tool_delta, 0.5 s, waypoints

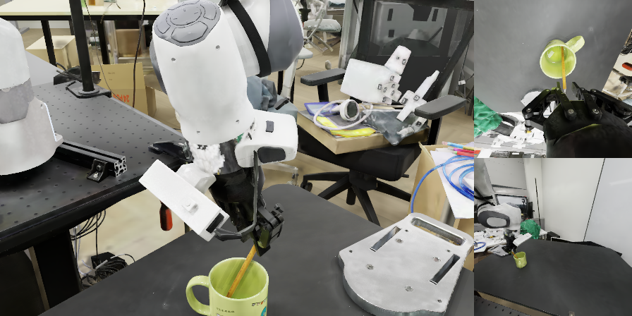R 25 419 514, 21 96 18, -62 -1 78, 34. Camera 548, 0 48 88, 100 0 0

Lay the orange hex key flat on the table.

R500497511501499500500
